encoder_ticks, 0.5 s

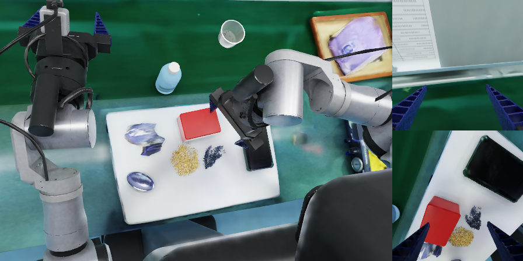R joints -58 -47 57 -116 -67 94 46, 279 -112 82, -2 -3 -100, -86 -52 3, 99. L joints -9 8 6 -114 18 43 98, 532 227 176, 94 -13 -30, -13 -99 3, 103. Camera 168 185 850, 13 -27 -95, -13 -96 26
1387,1518,2699,727,1286,3114,2567,99,1950,2137,2119,752,2253,2537,3161,103

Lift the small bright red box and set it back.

1345,1619,2708,811,1321,3105,2851,99,1950,2137,2119,752,2253,2537,3161,103
